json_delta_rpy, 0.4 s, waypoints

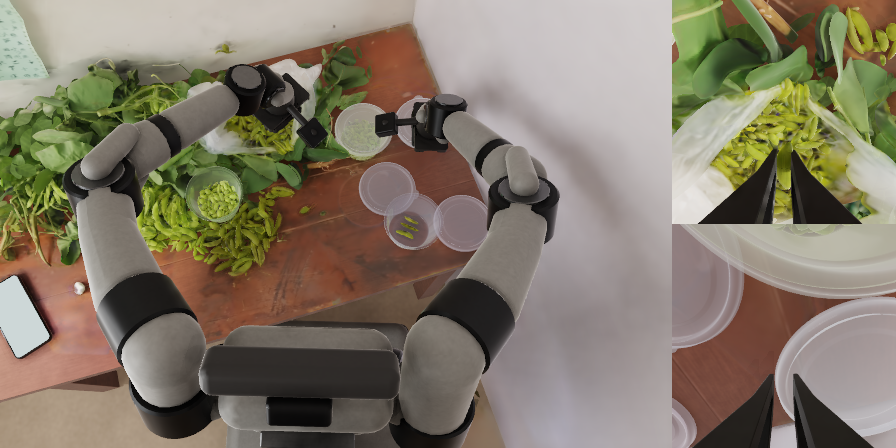R 506 -209 40, 1 1 -100, 100 1 1, 14. L 510 87 122, 6 5 -100, -73 68 -1, 10. Camera -27 -28 1186, 29 0 -96, 3 -100 1

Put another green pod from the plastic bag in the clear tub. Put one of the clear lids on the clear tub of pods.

{"right": {"position": {"x": -0.1, "y": -1.0, "z": 27.5}, "rotation": {"roll": -0.7, "pitch": 0.8, "yaw": -0.7}, "grip": 0.00}, "left": {"position": {"x": -1.7, "y": 3.3, "z": 1.5}, "rotation": {"roll": 0.7, "pitch": 0.6, "yaw": 0.6}, "grip": 0.09}}
